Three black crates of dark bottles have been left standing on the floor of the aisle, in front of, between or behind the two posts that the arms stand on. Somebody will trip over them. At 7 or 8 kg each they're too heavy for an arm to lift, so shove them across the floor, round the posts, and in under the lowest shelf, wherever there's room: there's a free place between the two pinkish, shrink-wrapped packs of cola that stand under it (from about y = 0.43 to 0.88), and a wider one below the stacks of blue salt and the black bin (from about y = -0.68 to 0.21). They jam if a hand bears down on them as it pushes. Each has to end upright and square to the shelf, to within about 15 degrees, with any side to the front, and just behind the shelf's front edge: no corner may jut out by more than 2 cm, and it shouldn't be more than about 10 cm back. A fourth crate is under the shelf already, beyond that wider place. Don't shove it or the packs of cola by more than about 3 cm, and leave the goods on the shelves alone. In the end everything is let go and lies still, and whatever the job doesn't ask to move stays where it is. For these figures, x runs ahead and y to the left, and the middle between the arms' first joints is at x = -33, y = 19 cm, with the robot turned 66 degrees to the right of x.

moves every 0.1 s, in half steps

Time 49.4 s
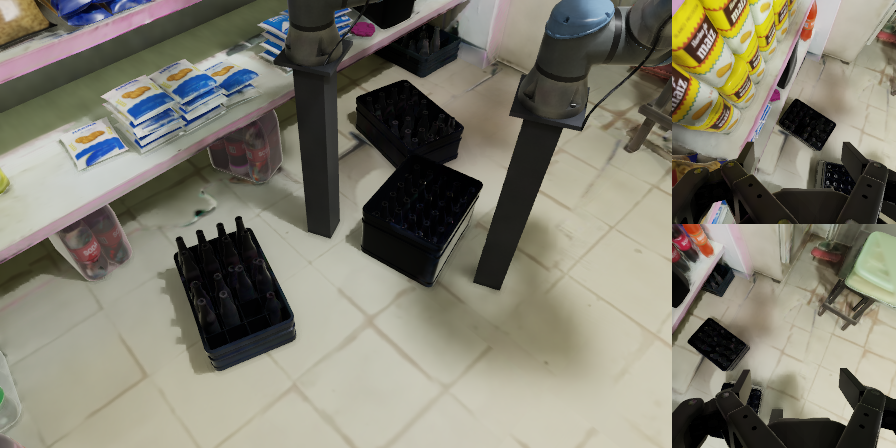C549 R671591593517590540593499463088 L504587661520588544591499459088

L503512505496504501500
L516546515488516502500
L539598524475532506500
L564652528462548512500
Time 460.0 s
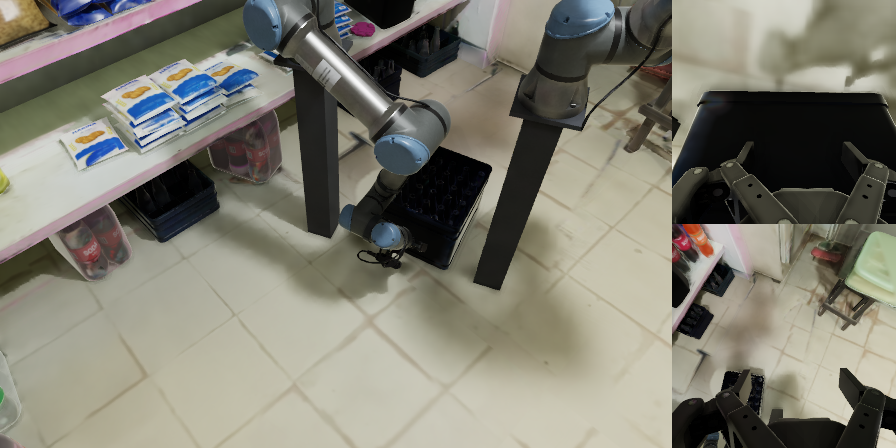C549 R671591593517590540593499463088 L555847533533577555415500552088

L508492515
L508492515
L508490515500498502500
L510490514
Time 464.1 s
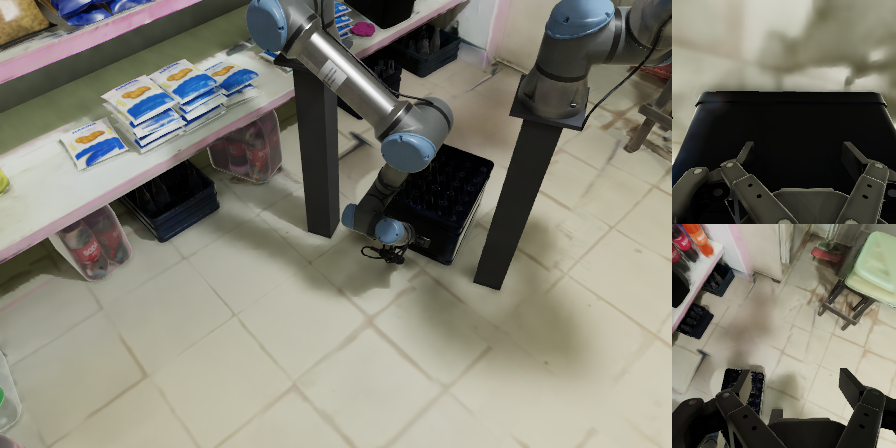C549 R671591593517590540593499463088 L557847538533576556414500552088

L506492515
L510492514
L510492514500498500500
L512490514
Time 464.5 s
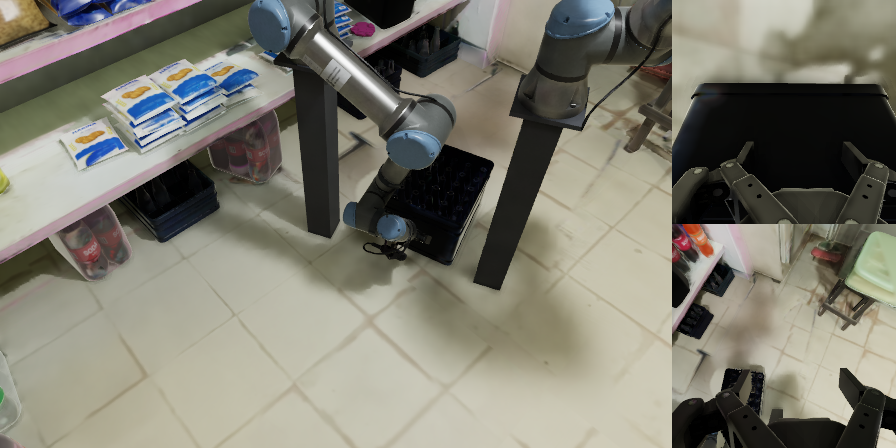C549 R671591593517590540593499463088 L559846541533576556414499551088

L510490514
L513488518
L514490514
L500500500500500500500
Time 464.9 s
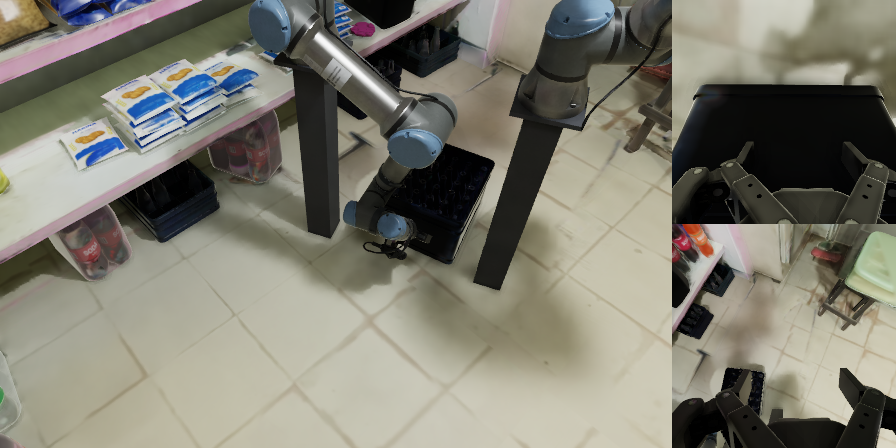C549 R671591593517590540593499463088 L559845541532576556414499551088

L500500500
L486504486
L490510486
L491506493
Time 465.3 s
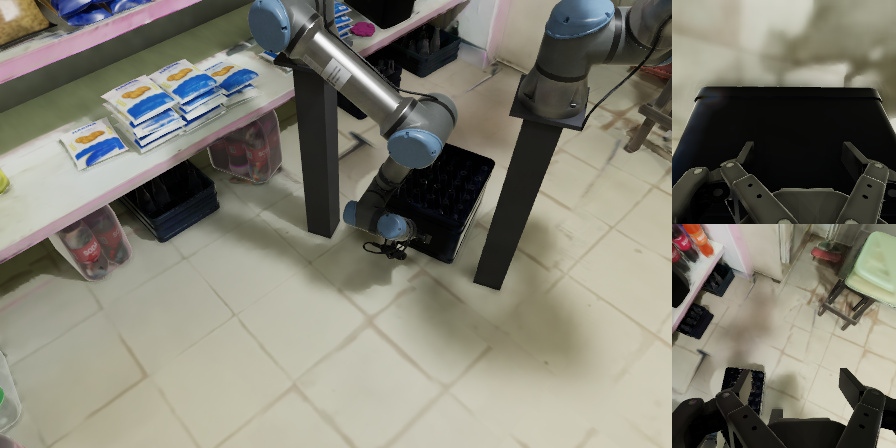C549 R671591593517590540593499463088 L558845540532577556414499551088

L498502500
L504494511
L508492515
L510490516
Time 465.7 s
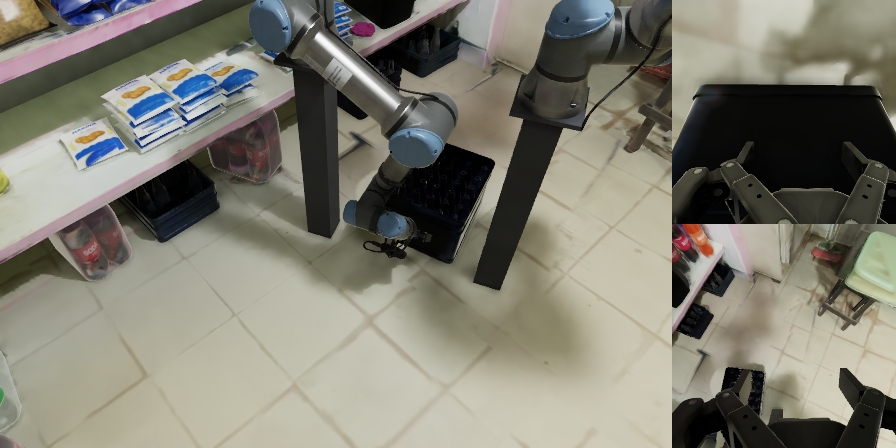C549 R671591593517590540593499463088 L559844541532576556414499551088

L512490514500498500500
L510490512
L510492512
L514488516
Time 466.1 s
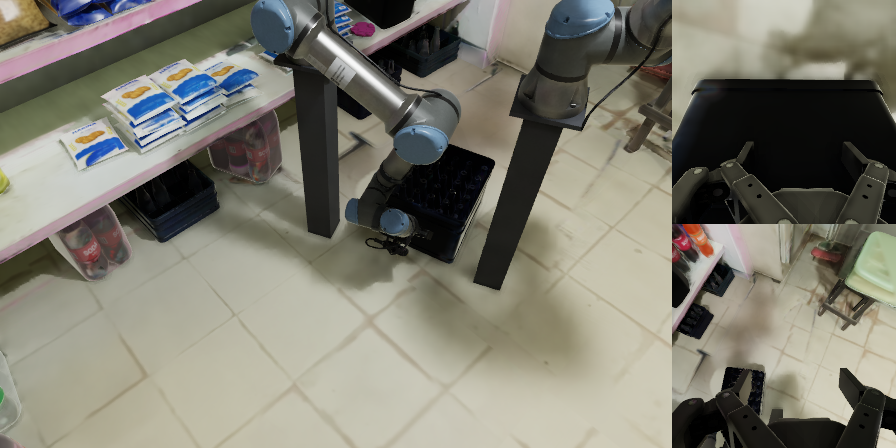C549 R671591593517590540593499463088 L560843543532577555414499551088

L512490514
L512490516500498498500
L512490514
L500500500500500500500
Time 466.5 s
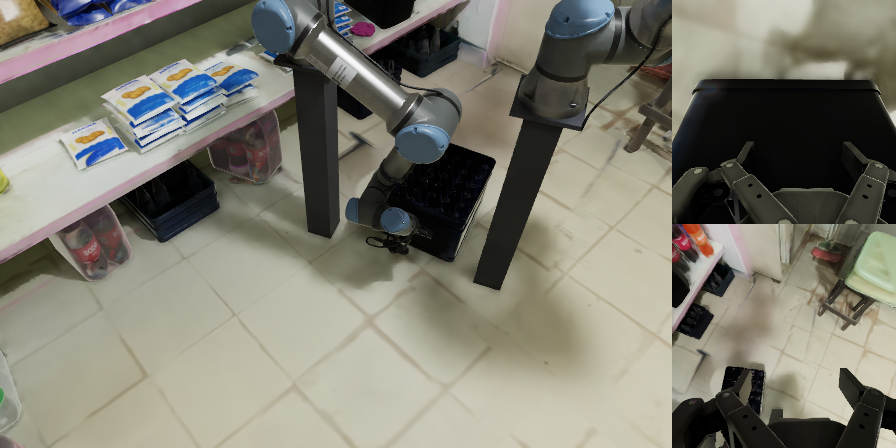C549 R671591593517590540593499463088 L560842544531577556414499550088

L500500500
L490508484
L495506491
L495506495
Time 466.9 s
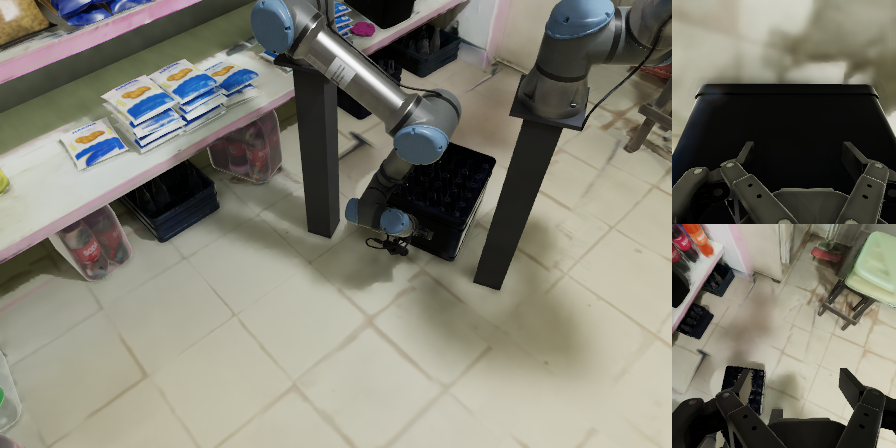C549 R671591593517590540593499463088 L560843543532577556414499551088

L498514500
L501526496
L501532496500500498500
L504516503
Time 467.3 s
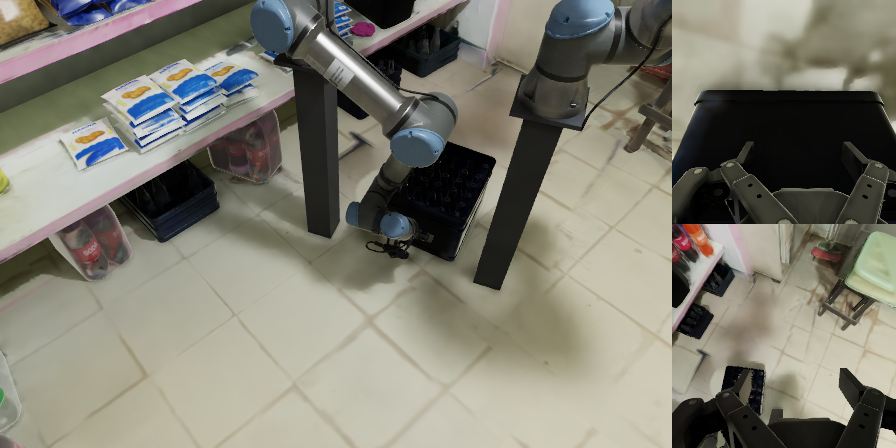C549 R671591593517590540593499463088 L560847542532577556414500550088

L504502511
L508492513
L510490514
L510490514
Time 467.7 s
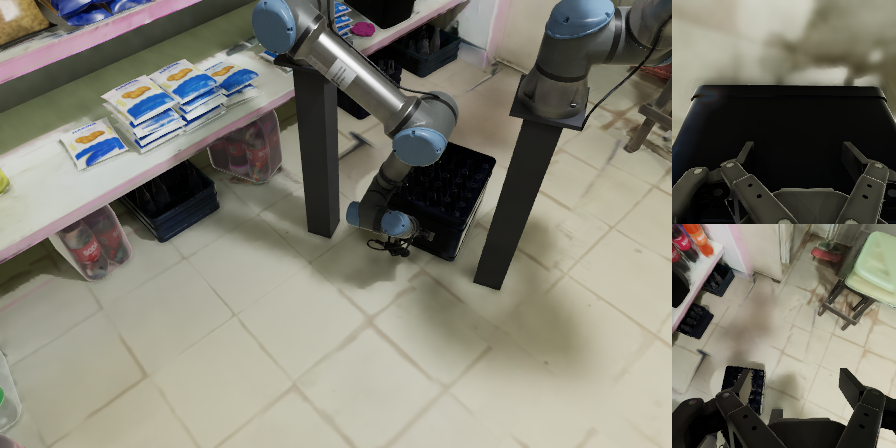C549 R671591593517590540593499463088 L561846544532577556414500550088

L510490514500498500500
L512490514
L500500500500500500500
L500500500
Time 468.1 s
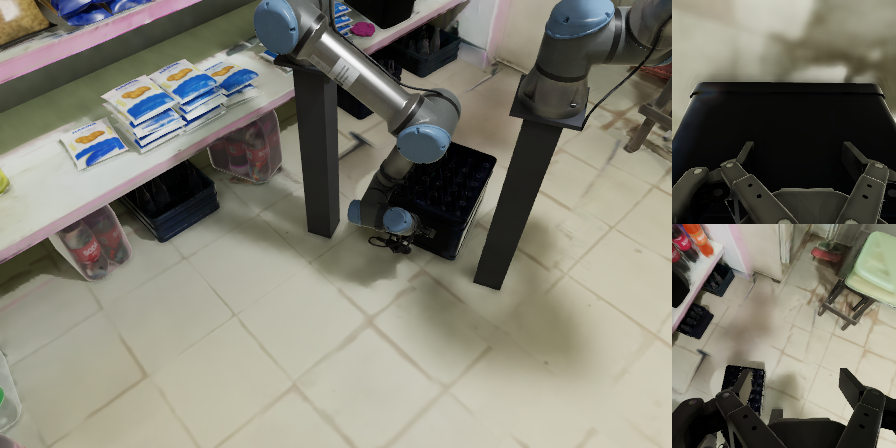C549 R671591593517590540593499463088 L562845545532577556414499550088

L489508482
L493506491
L493506495
L501498506
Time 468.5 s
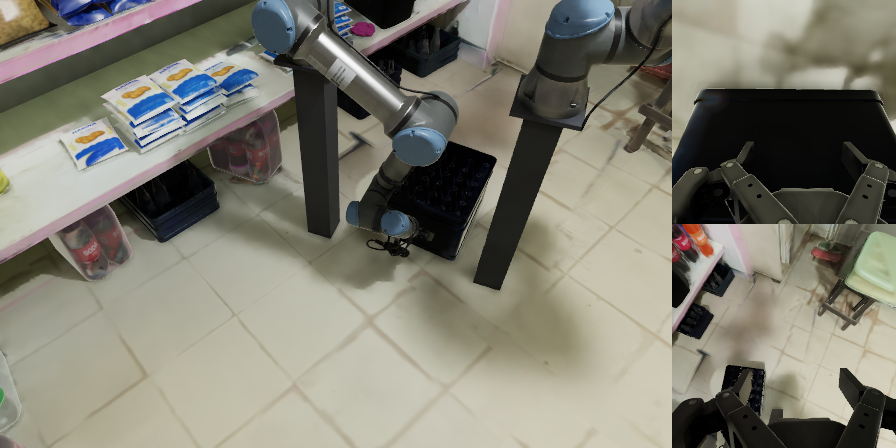C549 R671591593517590540593499463088 L561846544532577555414500551088

L504494511
L508492515
L510490514500498498500
L512490514
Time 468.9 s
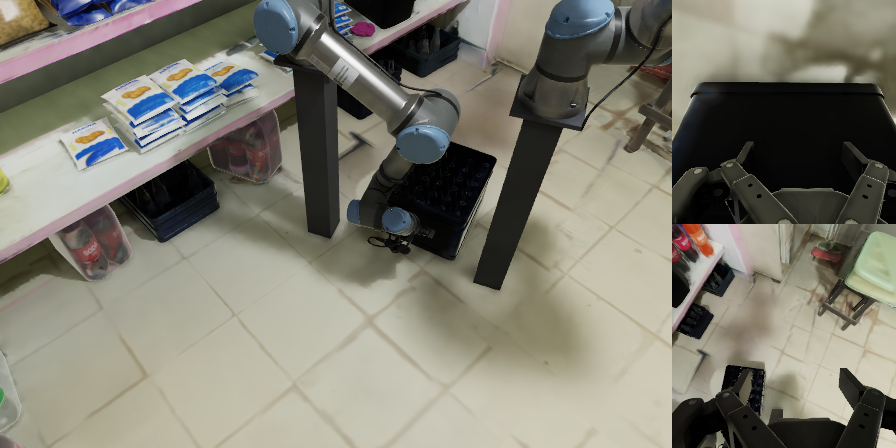C549 R671591593517590540593499463088 L562845546532577556414500550088

L512490514
L514488516
L500500500500500500500
L500500500
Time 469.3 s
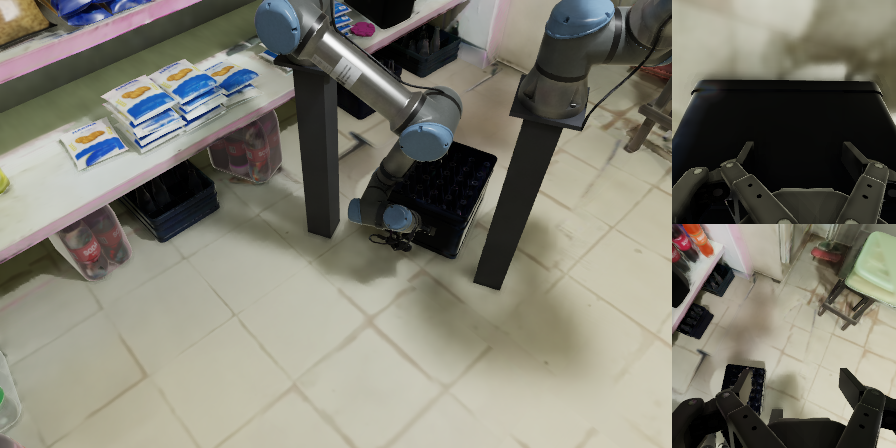C549 R671591593517590540593499463088 L562844547532577556413500550088

L489510482
L496508489
L495504495
hold
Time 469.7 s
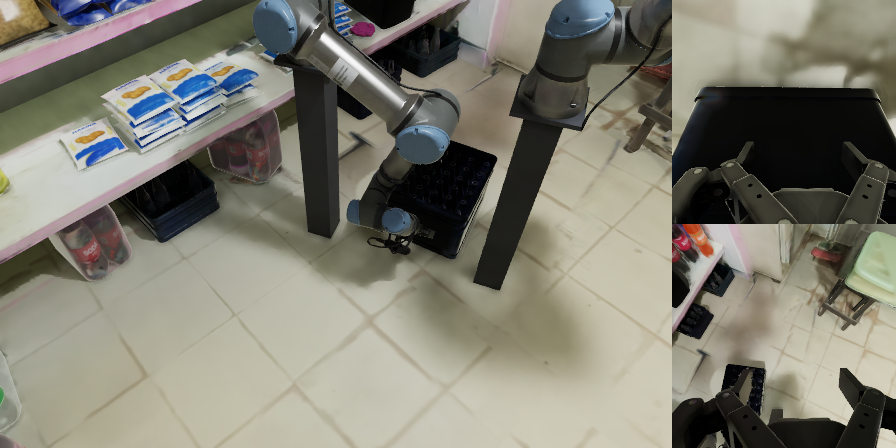C549 R671591593517590540593499463088 L561845545532577555413500550088

L501498506
L504494511
L508492515500498498500
L510490514
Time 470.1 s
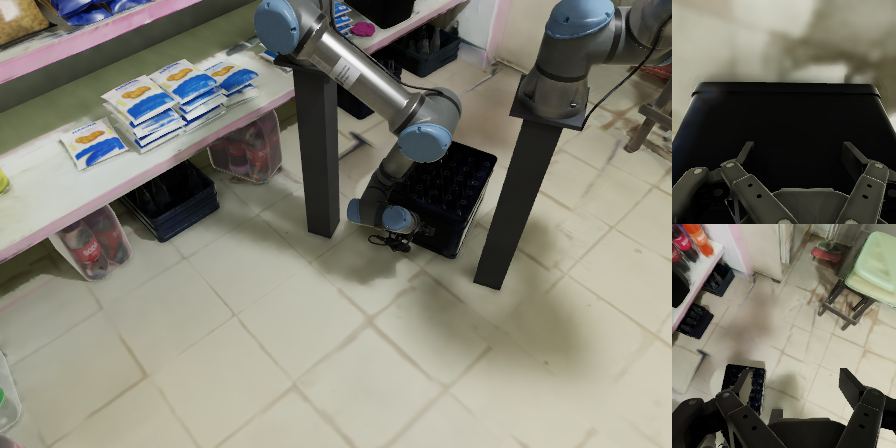C549 R671591593517590540593499463088 L562844547532577556413500550088

L512490514
L510490514
L514488516
L516488517
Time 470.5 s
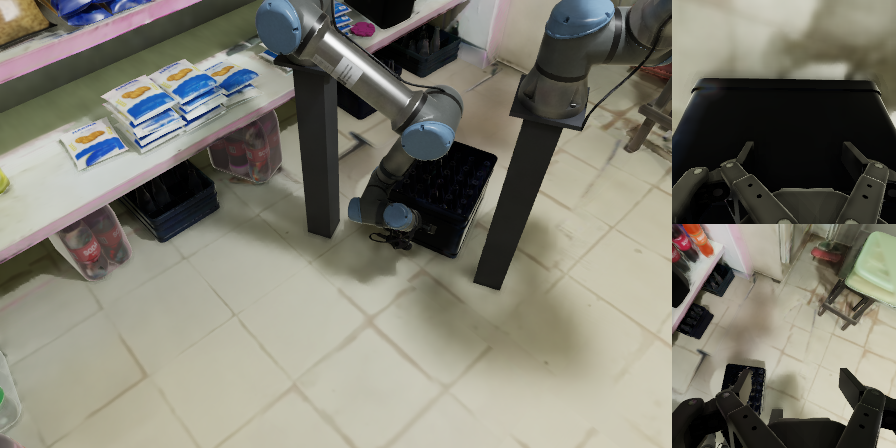C549 R671591593517590540593499463088 L562843548532577555413500550088

L500500500
L500500500
L490508484
L495504493
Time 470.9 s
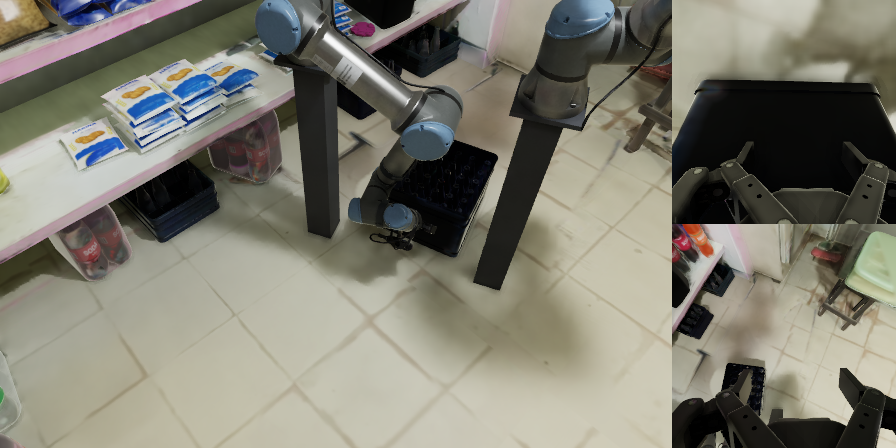C549 R671591593517590540593499463088 L563843548532577556413501549088

L493506495
L500512498500500502500
L503524494
L505532491
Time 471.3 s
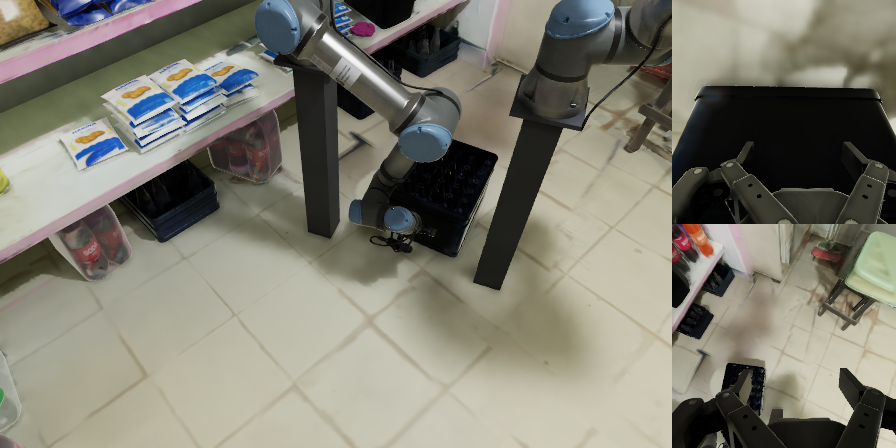C549 R671591593517590540593499463088 L563846547532577556413500549088

L506518499
L507502507
L508492515
L510490514
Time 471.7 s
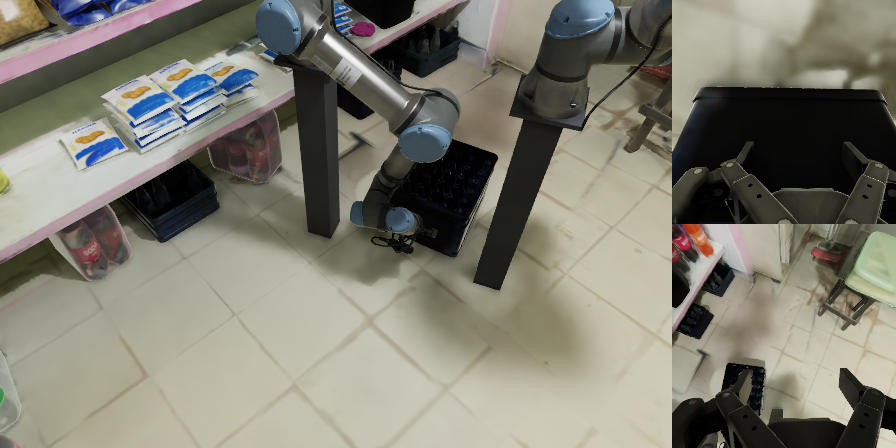C549 R671591593517590540593499463088 L564847548531577556413500549088

L510490514
L510490514
L512490516
L513488518
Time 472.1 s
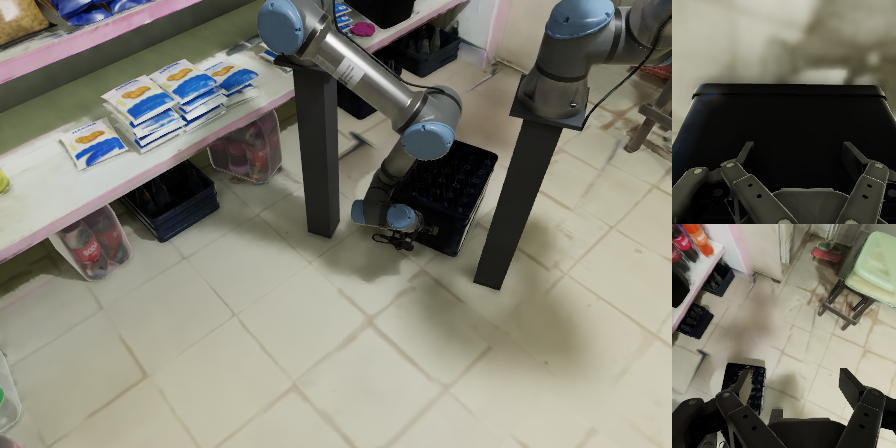C549 R671591593517590540593499463088 L564845549531577555413499550088

L500500500
hold
L496502489
L499502492
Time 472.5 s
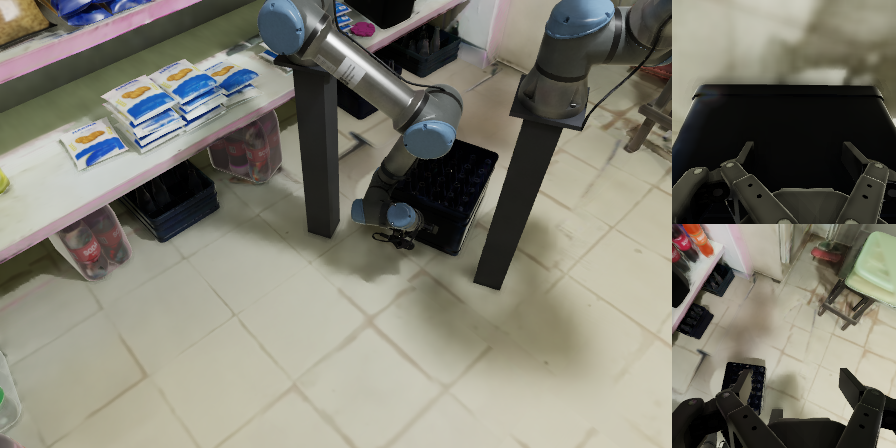C549 R671591593517590540593499463088 L565845549531577555413500550088

L502498498
L506494511
L508492513
L510490512
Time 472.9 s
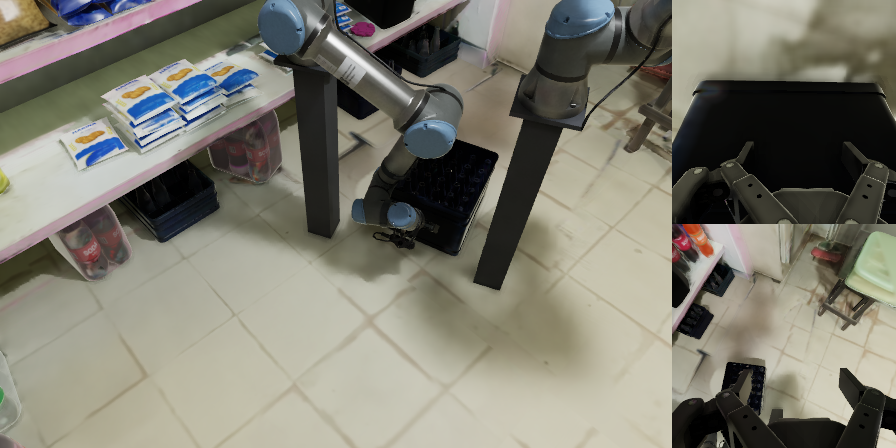C549 R671591593517590540593499463088 L565844550531577556413500550088

L512490512
L514488516502498498500
L517486519
L500500500500500500500
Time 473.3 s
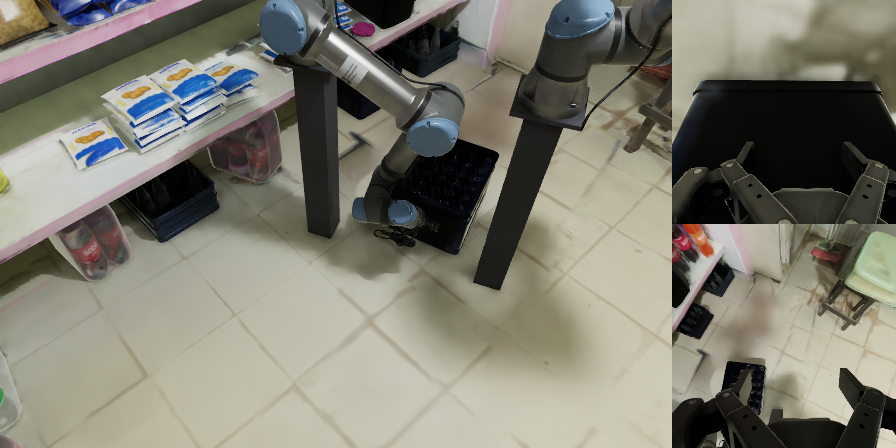C549 R671591593517590540593499463088 L566843552531577556413499549088

L500500500
L488508486
L495506491
L495506495
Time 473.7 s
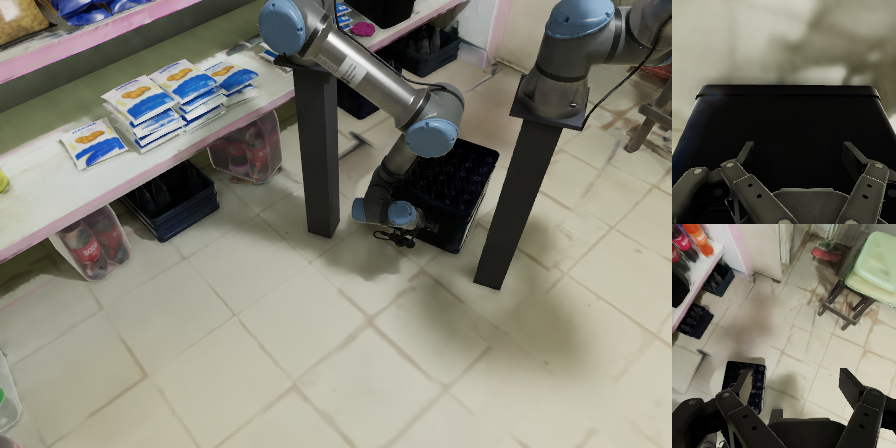C549 R671591593517590540593499463088 L565844550531577555413499550088

hold
L500514498
L499524494502500498500
L499526494
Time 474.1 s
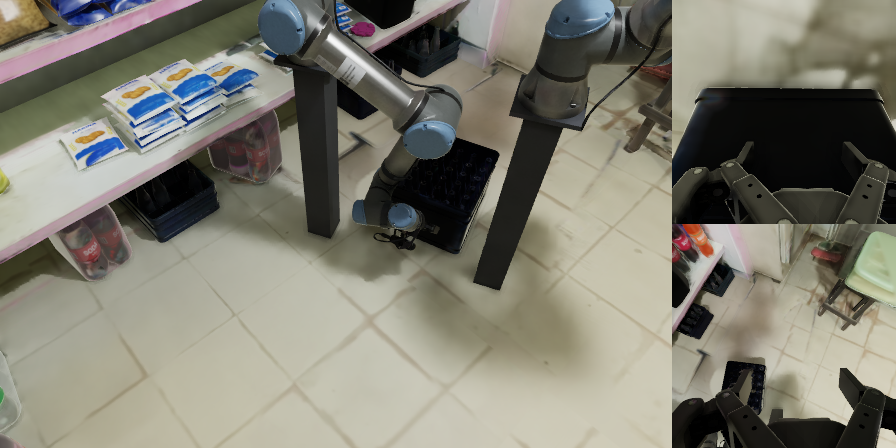C549 R671591593517590540593499463088 L566846550532577556413500550088

L502512502
L506498511
L508492515
L508492513
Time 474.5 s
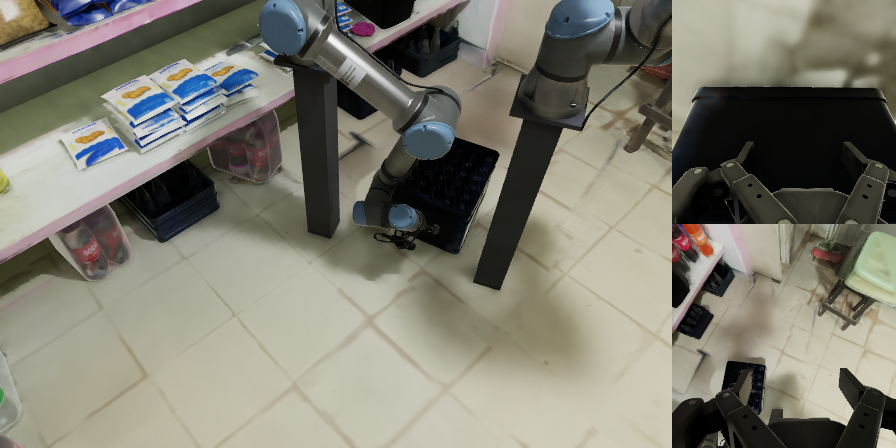C549 R671591593517590540593499463088 L566846552532576556413499550088

L510490512500498500500
L512490512
L512488516
L515488519
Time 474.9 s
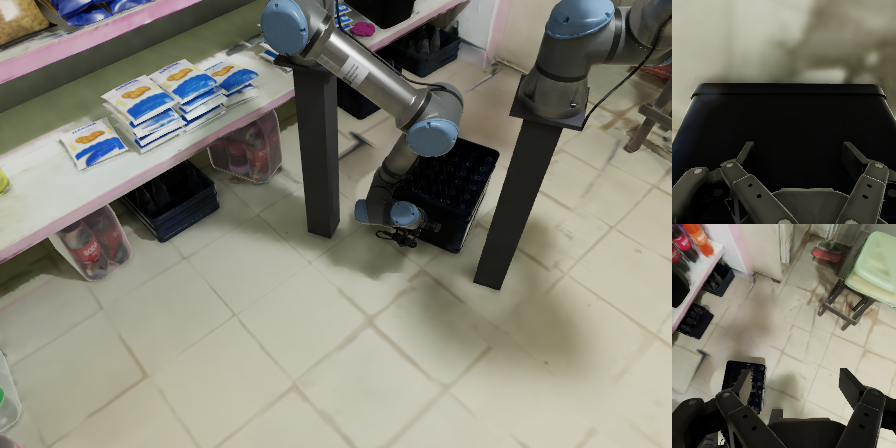C549 R671591593517590540593499463088 L567846552531577556413499549088

L500500500500500500500
L500500500
L493508483
L497504491
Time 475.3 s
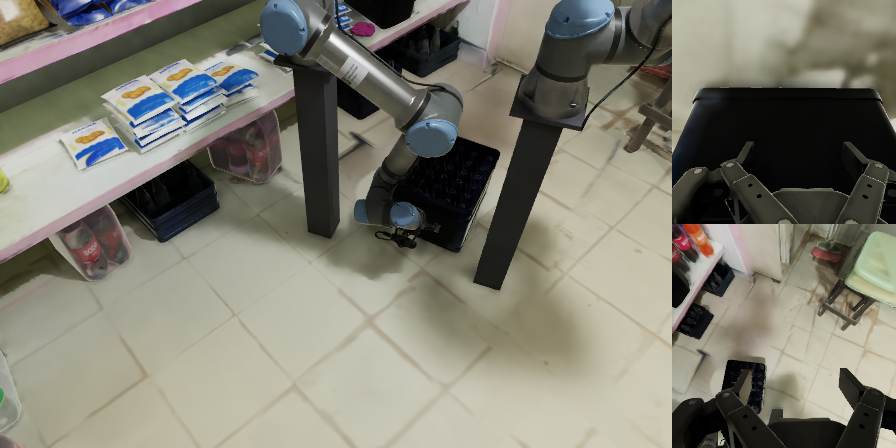C549 R671591593517590540593499463088 L567846552531577556413499549088

L497504493
L501498504500500498500
L506494511
L508492515
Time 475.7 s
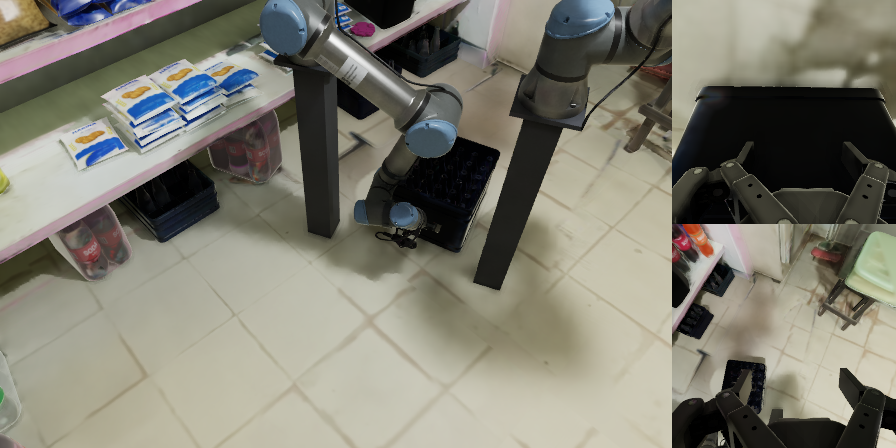C549 R671591593517590540593499463088 L567845552532577556413500549088

L508492515500498498500
L508492513
L512490512
L512488514
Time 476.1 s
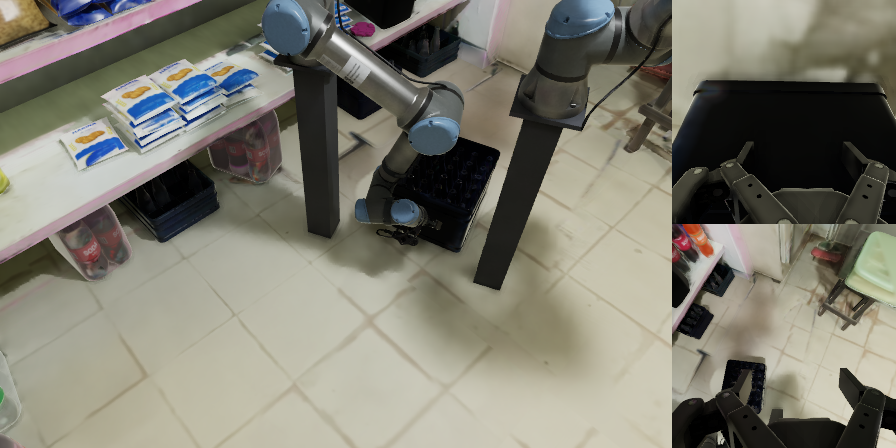C549 R671591593517590540593499463088 L568844554531577556413500549088

L515486519
L500500500500500500500
L500500500
L489510480
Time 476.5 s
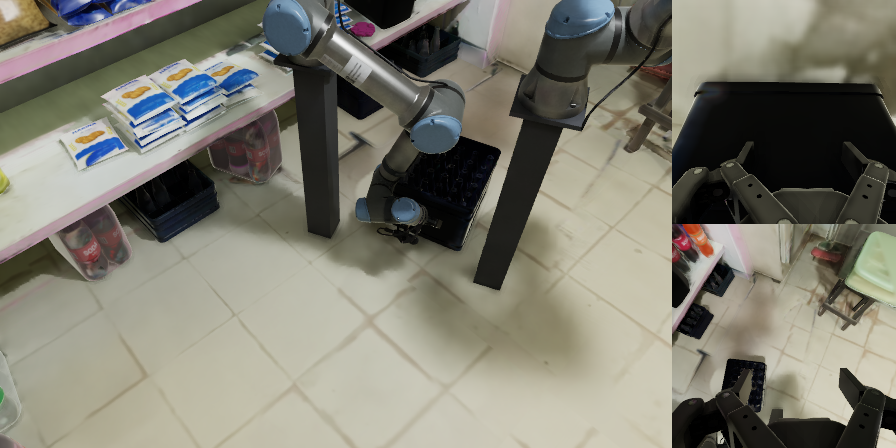C549 R671591593517590540593499463088 L568844554531577556413500549088

L494508487
L495506495
L501498504
L504494511
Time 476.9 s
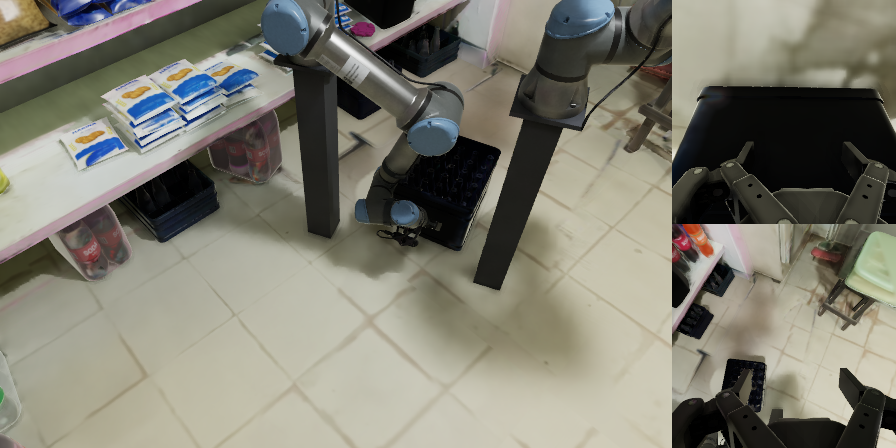C549 R671591593517590540593499463088 L568845553531577556413500549088

L508490515
L512490514
L510490512
L510490512500498500500
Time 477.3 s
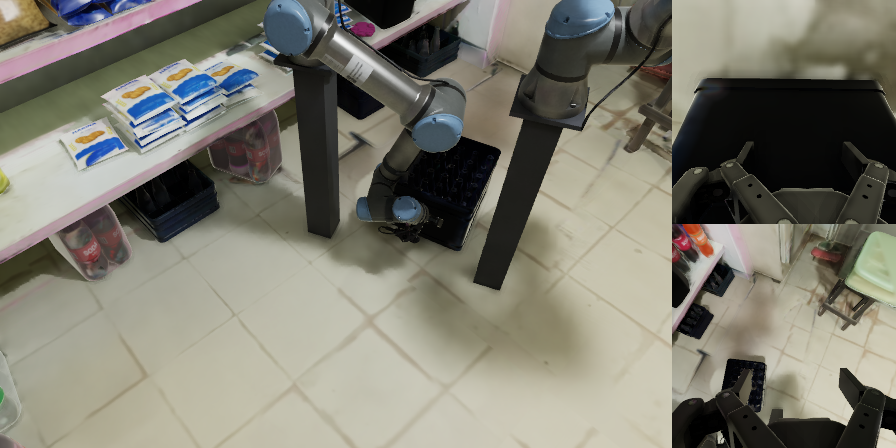C549 R671591593517590540593499463088 L569843556531577556413500549088

L512490514
L513488518
L500500500500500500500
L500500500
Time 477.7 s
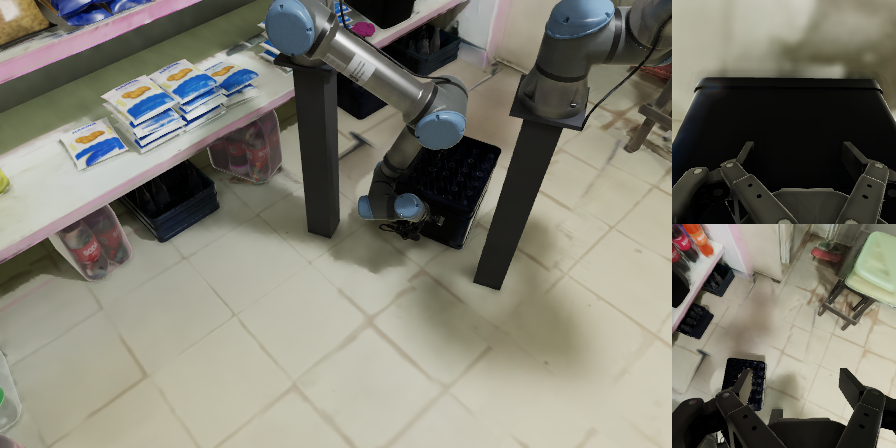C549 R671591593517590540593499463088 L569842557530577556413499549088

L494504487
L492508485
L493506491
L497504495
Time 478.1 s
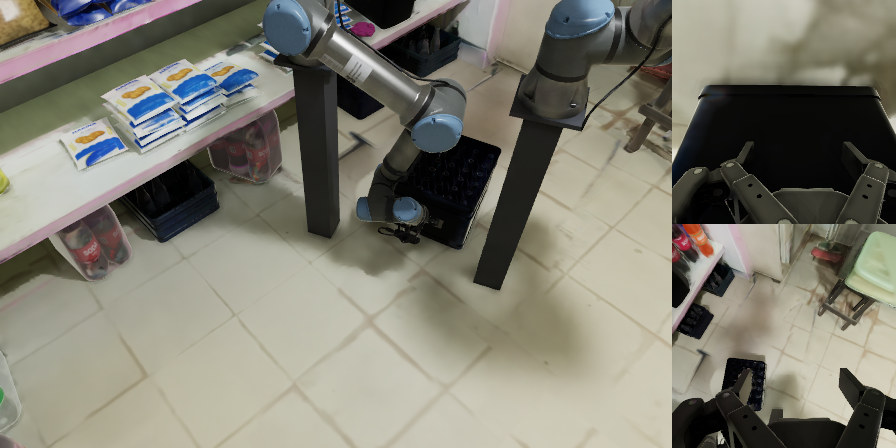C549 R671591593517590540593499463088 L569843554531577556413500549088

L496512501
L492524501500500498500
L490532498
L495518505
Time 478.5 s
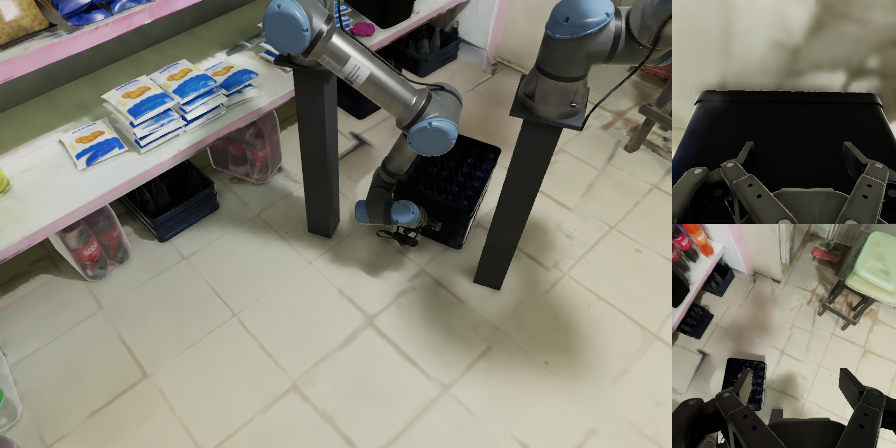C549 R671591593517590540593499463088 L568846555531577556413500549088

L504502511
L508492515
L510490514
L512490512
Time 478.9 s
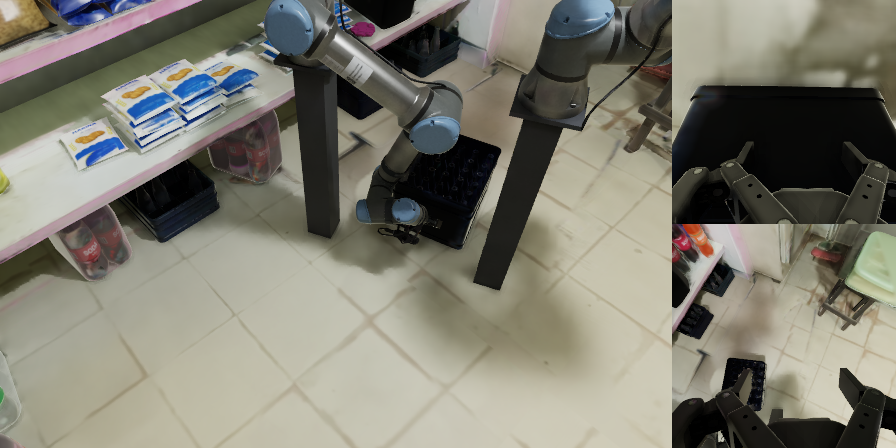C549 R671591593517590540593499463088 L569846557531577556413500549088

L512490512
L510490512
L514488516
L500500500500500500500
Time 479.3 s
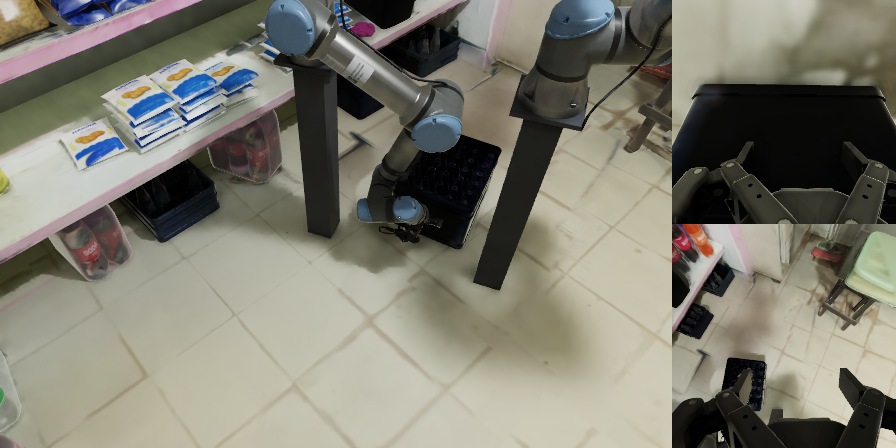C549 R671591593517590540593499463088 L570845558531577555413500549088

L500500500
L489510480
L494508489
L495504495
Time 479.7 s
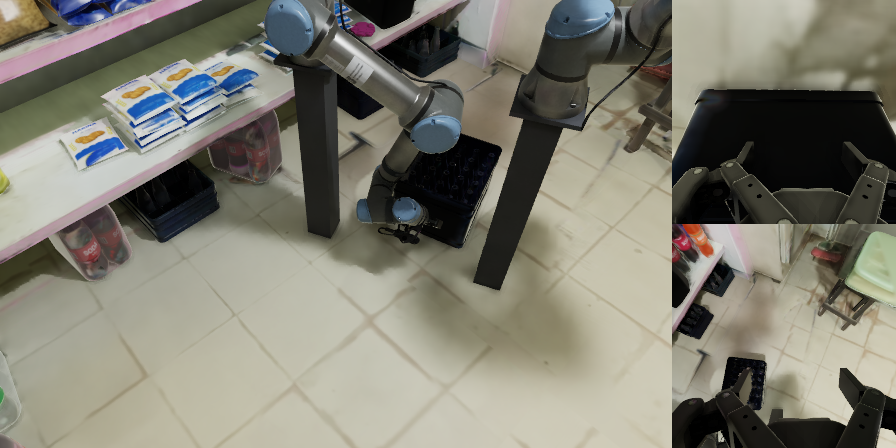C549 R671591593517590540593499463088 L569846556531577555413500549088

L501498504502500498500
L507494509
L510492514
L508490515500498500500
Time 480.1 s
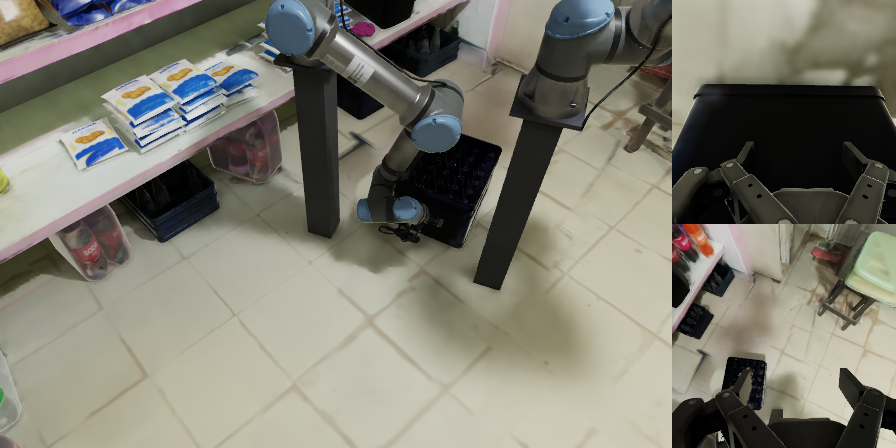C549 R671591593517590540593499463088 L570845558531577556413500549088

L510490514
L512490512
L514490514
L500500500500500500500
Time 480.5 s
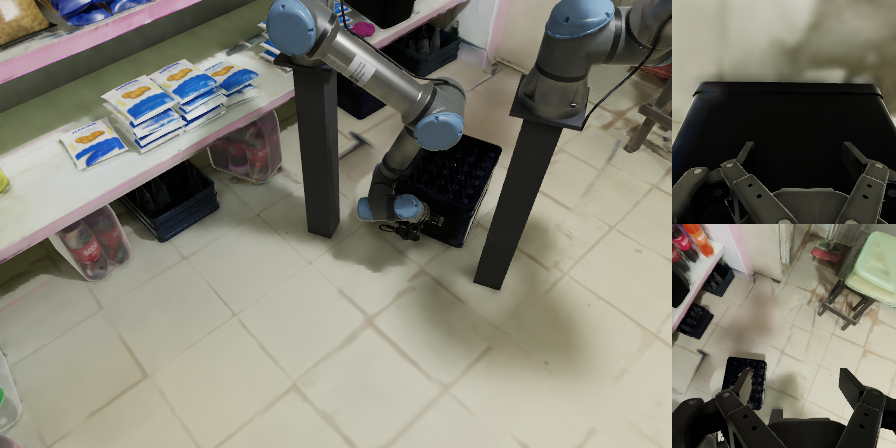C549 R671591593517590540593499463088 L570844559531577556413500549088

L500500500
L486508484
L493508491
L498502500
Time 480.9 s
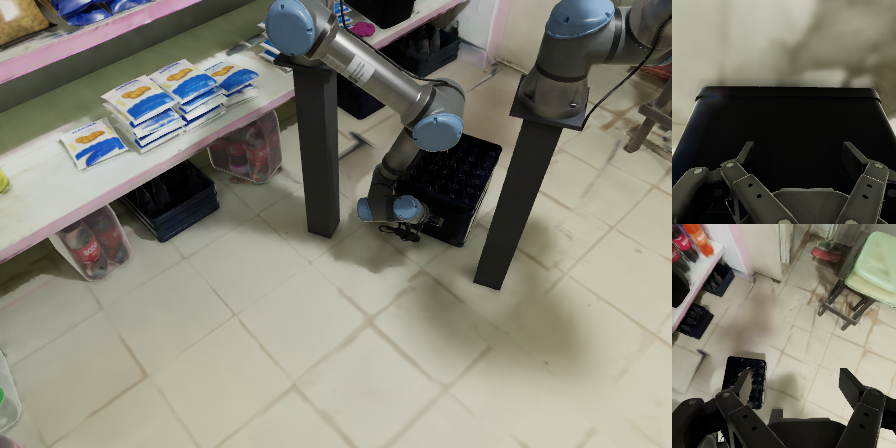C549 R671591593517590540593499463088 L570845558531577556413500549088

L504494511502500498500
L508492513
L510490514
L510492514
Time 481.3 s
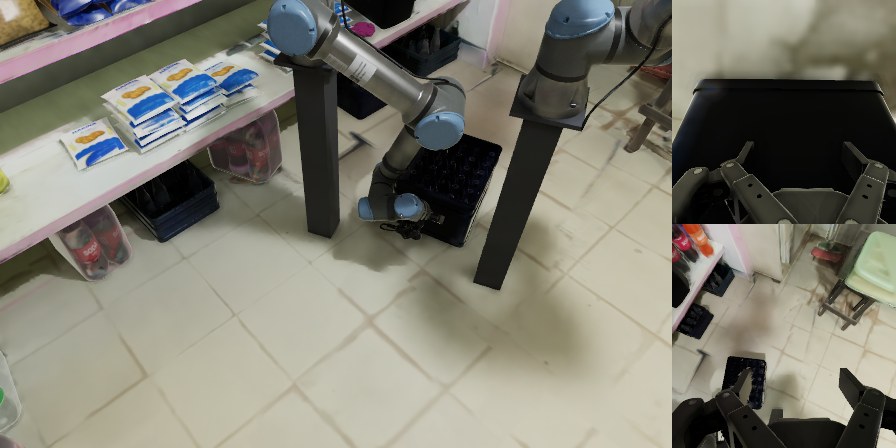C549 R671591593517590540593499463088 L571843560531576556413500549088

L512490512
L514488514500498500500
L500500500500500500500
L500500500
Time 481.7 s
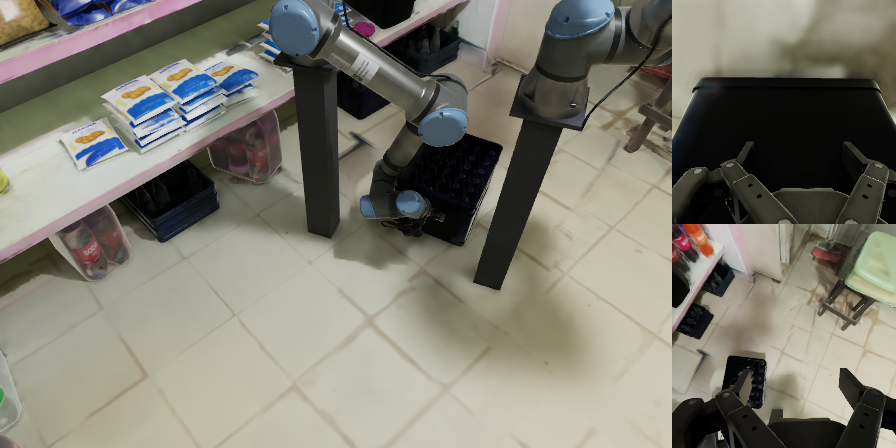C549 R671591593517590540593499463088 L571843560531577556413499549088

L488508484
L491508493
L493506495
hold
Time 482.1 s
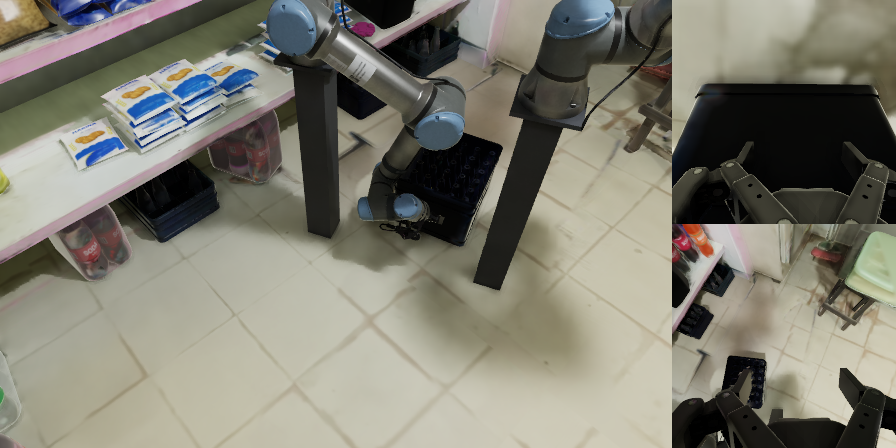C549 R671591593517590540593499463088 L570843559531577556413500549088

L498512498
L501524496
L503530494
L504516501
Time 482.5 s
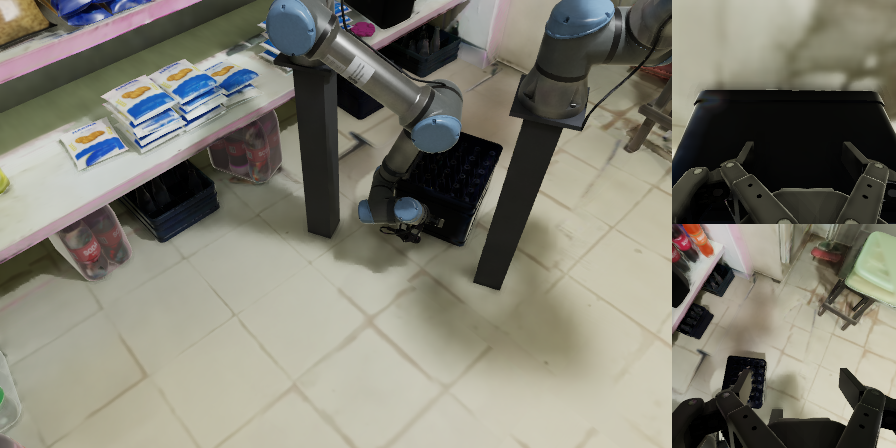C549 R671591593517590540593499463088 L571847558531577556413500549088

L505502507500498500500
L508492513
L512490514
L514488512
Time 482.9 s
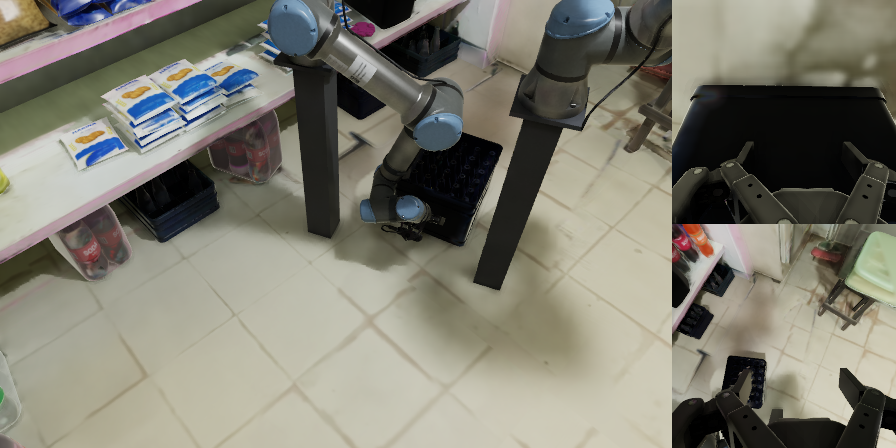C549 R671591593517590540593499463088 L572846560531577556412499548088

L512490512
L512490512
L516488515500498498500
L516486515
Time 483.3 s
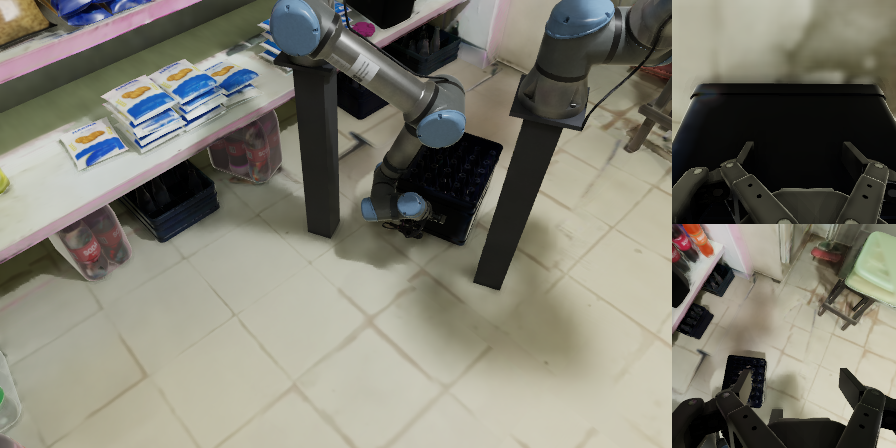C549 R671591593517590540593499463088 L572845562530577556413499549088

L516486513
L514488512
L515488510
L516488513
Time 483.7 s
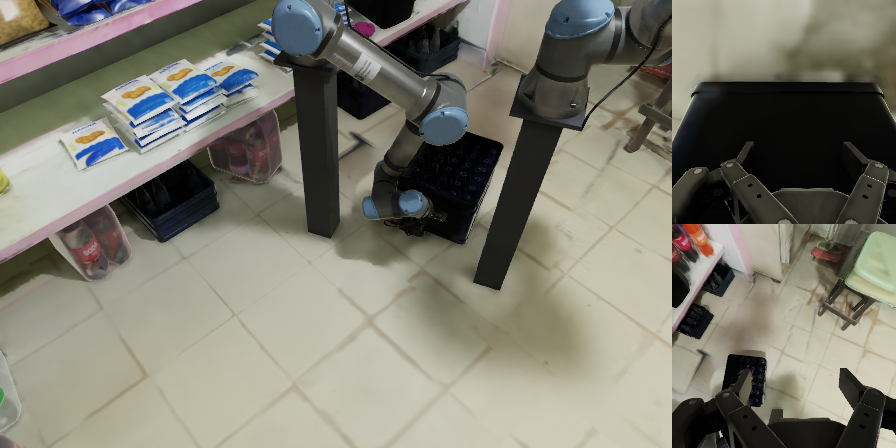C549 R671591593517590540593499463088 L573845563530577556412499548088

L500500500500500500500
L500500500
L488508486
L489508490
